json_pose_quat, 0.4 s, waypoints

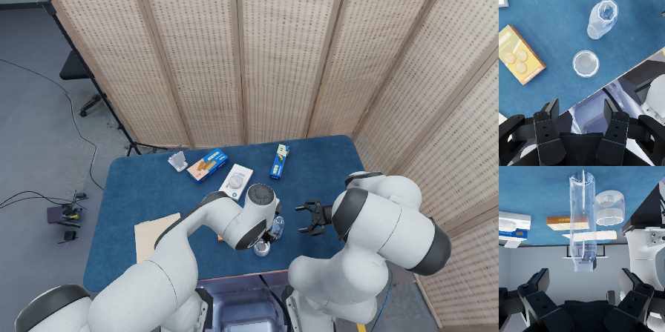R 282 -225 178, 2 94 -35, -100 3 1, 85. L 196 -49 254, 0 1 -100, -52 -86 -1, 55. Camera -106 -13 1163, 56 -2 -83, -4 -100 -1
{"right": {"position": [0.282, -0.225, 0.178], "rotation": [0.404, -0.571, 0.592, 0.401], "gripper": 0.085}, "left": {"position": [0.196, -0.049, 0.254], "rotation": [0.004, -0.963, 0.269, 0.002], "gripper": 0.055}}

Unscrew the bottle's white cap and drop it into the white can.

{"right": {"position": [0.284, -0.226, 0.178], "rotation": [0.406, -0.573, 0.590, 0.400]}, "left": {"position": [0.197, -0.050, 0.253], "rotation": [0.004, -0.963, 0.269, 0.003]}}
